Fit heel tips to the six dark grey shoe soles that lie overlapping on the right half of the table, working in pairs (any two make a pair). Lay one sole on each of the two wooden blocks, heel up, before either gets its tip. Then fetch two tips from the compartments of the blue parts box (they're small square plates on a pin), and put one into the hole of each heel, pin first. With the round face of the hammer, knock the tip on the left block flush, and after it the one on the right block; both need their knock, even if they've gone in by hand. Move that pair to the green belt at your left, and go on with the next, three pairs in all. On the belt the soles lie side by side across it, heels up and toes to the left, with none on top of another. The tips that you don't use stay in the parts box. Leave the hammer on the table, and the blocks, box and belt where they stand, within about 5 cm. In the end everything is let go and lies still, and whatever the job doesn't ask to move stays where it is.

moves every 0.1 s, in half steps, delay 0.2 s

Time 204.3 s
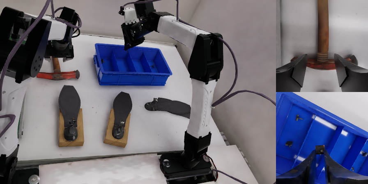C545 R532648457466580550573488567015 L463664429478580556593501536052

R502510499
R502510499
R502508468503502505490 L504516501
R503506439507502512490 L506532501
R504502410510502517490 L510546501500502500500
R496472437514502518490 L509538504
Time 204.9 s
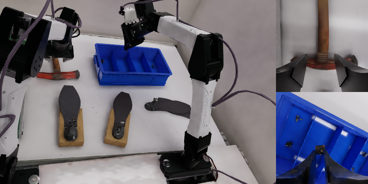C545 R533652453467580549573489567015 L463665428478580555593501536052

R486448451525502525490 L510540511
R486452451526504527490 L511544513
R499478423523506524490 L512554511
R496480441516504519490 L511554507
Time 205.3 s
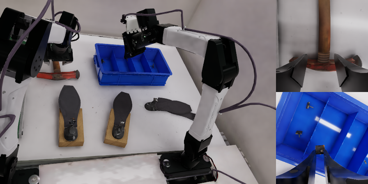C545 R534650441461575554574491566015 L462668428478580557593500536052

R493474447519506521490 L511560507
R495472447521506524490 L511562507
R503484424521508524490 L511566507
R500482442515506520490 L509560504
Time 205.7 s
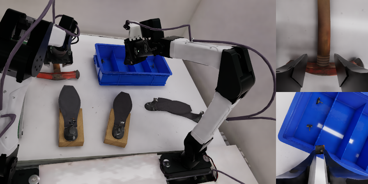C545 R534649428456568559576493565015 L463673428478579557593500536052

R495474447519506523490 L509548504
R497476446519508523490 L509534504
R505490423519508521490 L511530507
R503488441516508519490 L509530504
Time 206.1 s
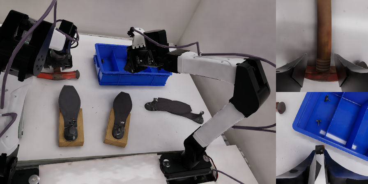C545 R533647419451560563577495564015 L463676428478579557593500536052

R503482447517510521490 L508528500
R506484446517512521490 L506520500
R509494424517512521490 L502506500
R509492442514510518490 L500504498
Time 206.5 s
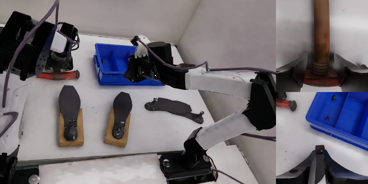C545 R533645407447552568578496563015 L464679429478580557594501535052

R511488449515514520490 L501504496
R513490450515516520490 L501502496
R516498428518516519490 L501502496
R514498446514512516490 L501502496
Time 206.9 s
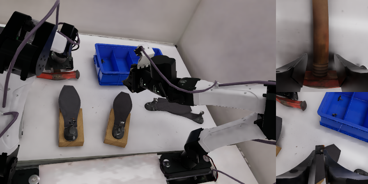C545 R533643395444542571578499562015 L464679429478579557594500535052

R518494453514518518490 L501502496
R521496452516520519490 L501504496
R522500431518520519490 L501502496
R519500449513516516490 L501502496
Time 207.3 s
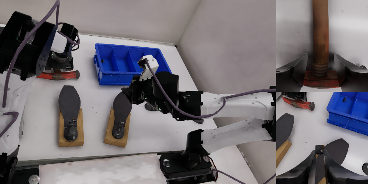C545 R532642381440531574578501562015 L464679429478579557594500535052

R525498459514522518490 L501502496
R528498462516526519490 L499502498
R526504447518522519490
R524508461515520514490
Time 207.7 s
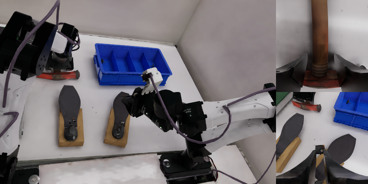C545 R532640372440522577579503561015 L464679429479579557594500535052

R526522486512522509490
R527532499509520506490 L499502498
R523540498507516504490 L499502498
R520542495506512501490
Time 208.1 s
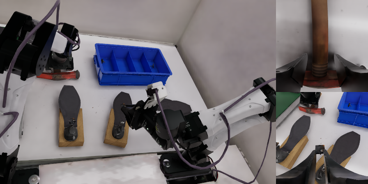C545 R532640364442513580581506558015 L464679429479579557594500535052

R517534496504510501490
R519530499504510501490
R518530501504508499490
R518534501505506497490
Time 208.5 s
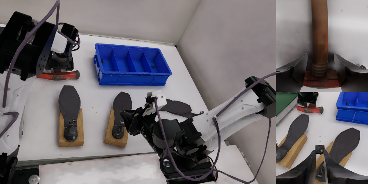C545 R533644362444511582583507556015 L464679429479579557594500535052

R518536501505506495490
R518532503505506497490
R517526504505506495490
R518522509505506495490
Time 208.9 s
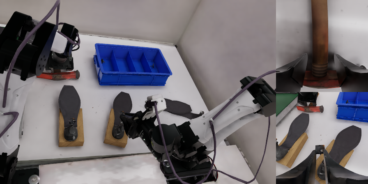C545 R533646360444510582583508556015 L464679429479579557594500535052

R518518509503504495490
R518520509504504493490
R520520509504504491490
R518518509504504491490
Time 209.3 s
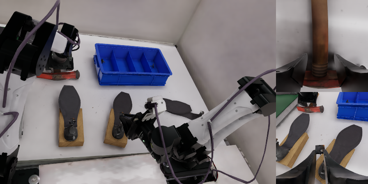C545 R533646360445509583583509555015 L464679429479579557594500535052

R513514505504502493490
R507508504503500495490
R504504501
hold
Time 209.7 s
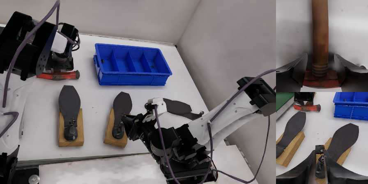C545 R535649361446510584584506554015 L464679429479580557594500535052

hold
hold
hold
hold
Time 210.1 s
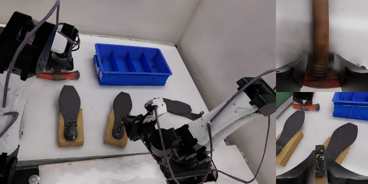C545 R535649361446510584584505554015 L464679429479580556594500535052

hold
hold
hold
hold
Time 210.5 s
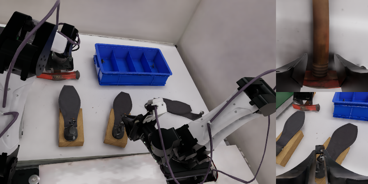C545 R535649361446509584584505554015 L464679429479580556594501535052

R500506500
R500512500
R502518500
R504518501
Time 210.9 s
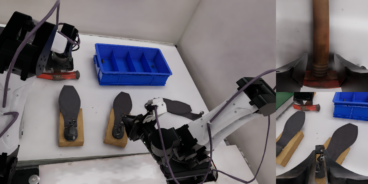C545 R535649361446509583584505554015 L464679429479580556594501535052

R502512500
hold
hold
hold
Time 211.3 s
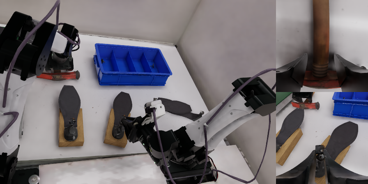C545 R535651361446510583584505554015 L464679428478580556594501535052

R504508499
R504516499
R504520499
R502520499
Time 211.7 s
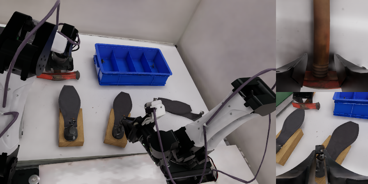C545 R535652361445509583584505554015 L464679428478580556594501535052

R500512498
R499512498
R500514500
R500514500
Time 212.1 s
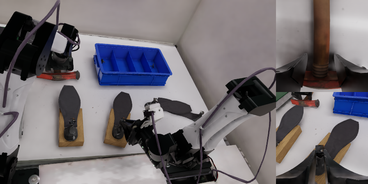C545 R536655361445510583584503555015 L464679428478580556594501535052

R500508500
hold
hold
hold
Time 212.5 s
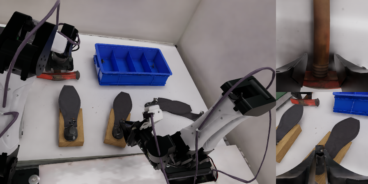C545 R536656361446509583584504554015 L464679428478580556594501535052

hold
R500502500500500500522 L500498502502500500460
R500502500500500498522 L500498502502500500460
R500502500500500498520 L500498502502500500460
